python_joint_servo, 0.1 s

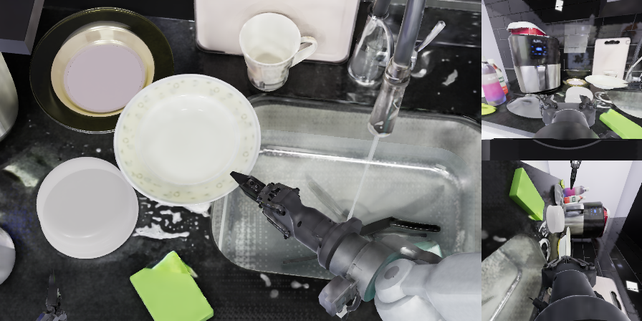R joints 31 45 -120 95 9 -9 45, 609 -119 104, 78 58 -22, 17 13 98, 4. L joints 74 -77 -31 -116 -9 28 5, 531 196 117, 95 -17 -26, -18 -98 1, 89. Camera 185 -27 1154, 39 -9 -92, -23 -97 0
right.servo_j([0.549, 0.787, -2.096, 1.655, 0.164, -0.150, 0.787])
right.gripper.move(0.004)
left.servo_j([1.298, -1.343, -0.535, -2.028, -0.158, 0.481, 0.094])
left.gripper.move(0.089)

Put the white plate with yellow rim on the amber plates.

right.servo_j([0.527, 0.847, -2.052, 1.601, 0.218, -0.155, 0.763])
right.gripper.move(0.000)
